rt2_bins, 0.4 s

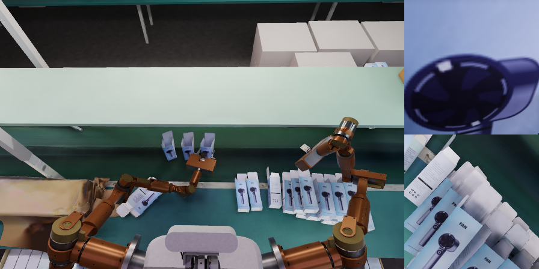R 398 -435 381, 28 0 -96, 60 -78 18, 84. L 614 1 71, 94 -28 -20, -28 -96 2, 75. Camera -95 -16 1311, 55 3 -83, 2 -100 -2

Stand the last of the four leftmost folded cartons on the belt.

0 128 128 128 128 128 128 1 94 132 142 128 131 127 0
